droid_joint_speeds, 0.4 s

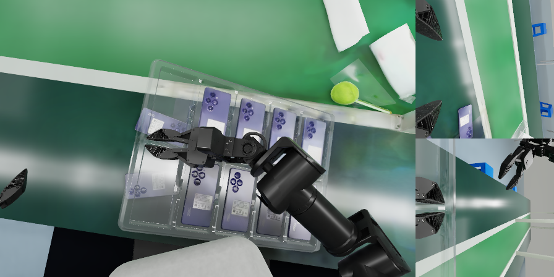R joints -15 -29 40 -126 -17 39 39, 328 131 229, 10 93 -36, 99 -10 0, 11. L joints 32 8 61 -140 1 45 -77, 272 450 238, 76 -30 -57, -37 -93 0, 92. Camera 216 -13 1011, 16 1 -99, 6 -100 0

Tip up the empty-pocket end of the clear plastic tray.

[0.05, -0.06, -0.12, -0.09, -0.08, -0.04, 0.03, 1.00, 0.00, 0.00, 0.00, 0.00, 0.00, 0.00, 0.00, 0.00]
